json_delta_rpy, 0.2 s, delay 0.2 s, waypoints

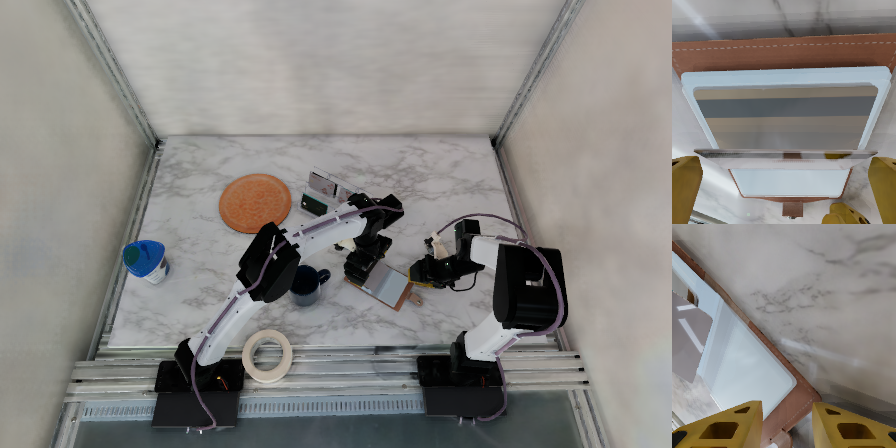R 233 -224 21, 7 61 -79, -1 -79 -61, 24. L 258 -107 40, -15 -17 -97, 81 -58 -2, 84. Camera -160 16 970, 51 -3 -86, -2 -100 2

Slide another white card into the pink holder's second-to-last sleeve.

{"right": {"position": {"x": -12.7, "y": 6.7, "z": -3.4}, "rotation": {"roll": 3.2, "pitch": 1.9, "yaw": 0.5}}, "left": {"position": {"x": -3.6, "y": -5.1, "z": -5.2}, "rotation": {"roll": -1.1, "pitch": 0.5, "yaw": 0.5}, "grip": 0.84}}
